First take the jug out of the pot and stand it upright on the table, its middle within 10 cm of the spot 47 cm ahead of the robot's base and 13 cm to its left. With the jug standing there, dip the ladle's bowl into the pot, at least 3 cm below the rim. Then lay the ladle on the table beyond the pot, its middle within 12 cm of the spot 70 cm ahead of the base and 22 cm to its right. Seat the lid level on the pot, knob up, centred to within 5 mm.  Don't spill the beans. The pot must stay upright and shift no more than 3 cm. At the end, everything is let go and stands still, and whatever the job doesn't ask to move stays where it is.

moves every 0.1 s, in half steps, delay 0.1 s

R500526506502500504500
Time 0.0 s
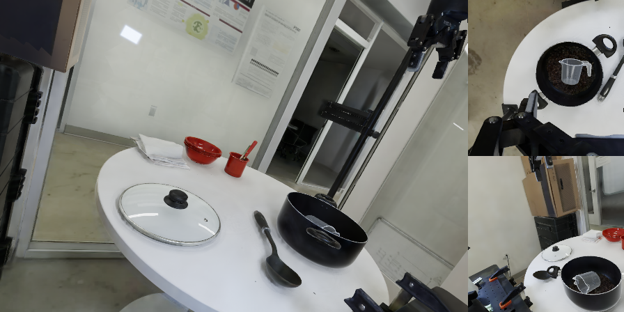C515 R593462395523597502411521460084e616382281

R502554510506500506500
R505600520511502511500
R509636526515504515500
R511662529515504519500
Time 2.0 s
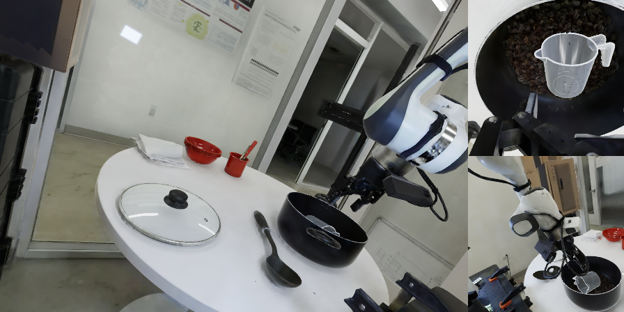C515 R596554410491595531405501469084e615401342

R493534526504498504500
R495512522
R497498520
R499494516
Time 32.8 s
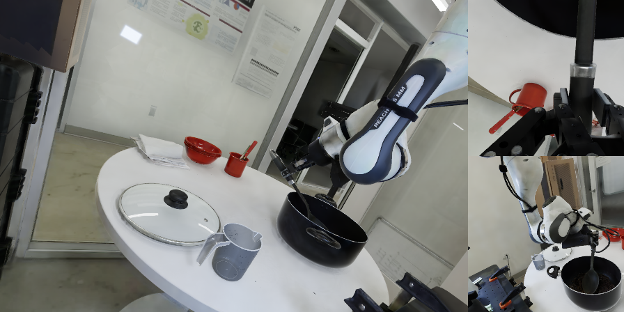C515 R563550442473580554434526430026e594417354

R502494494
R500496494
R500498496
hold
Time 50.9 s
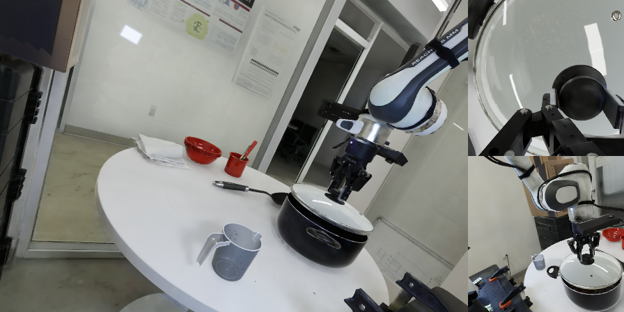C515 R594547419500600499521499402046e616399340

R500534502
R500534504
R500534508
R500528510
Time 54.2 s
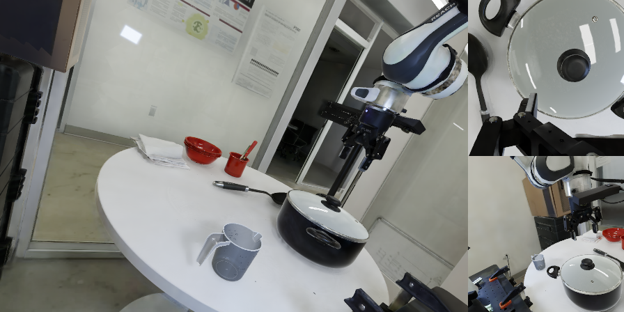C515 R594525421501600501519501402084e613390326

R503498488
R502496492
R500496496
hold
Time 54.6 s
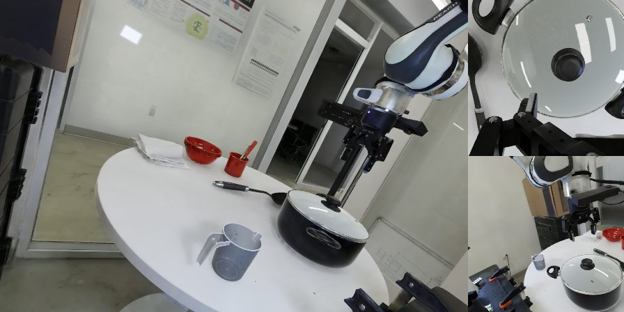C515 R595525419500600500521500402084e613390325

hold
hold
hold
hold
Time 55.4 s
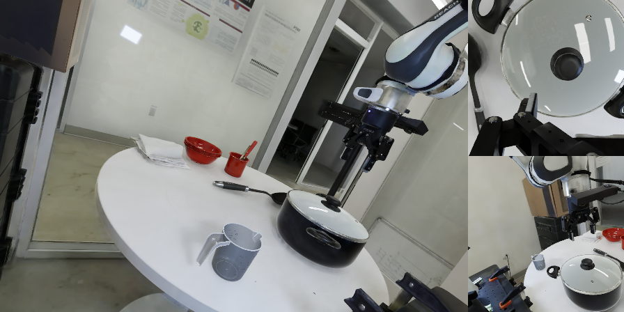C515 R595524419500600500521500402084e613390325

hold
hold
hold
hold
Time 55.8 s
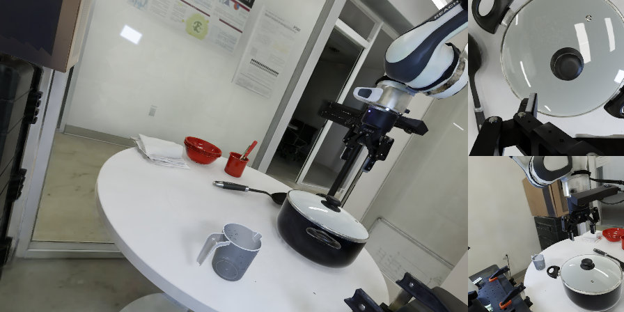C515 R595524419500600500521500402084e613390325

hold
hold
hold
hold
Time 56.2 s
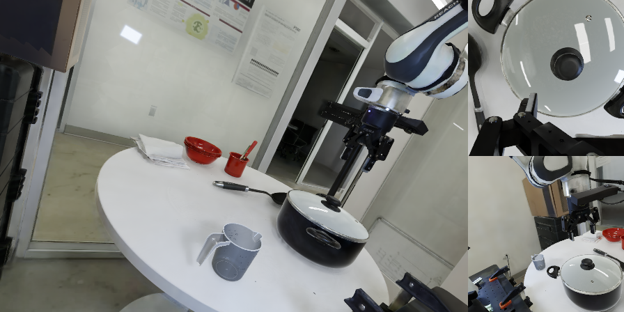C515 R595524419500600500521500402084e613390325

done
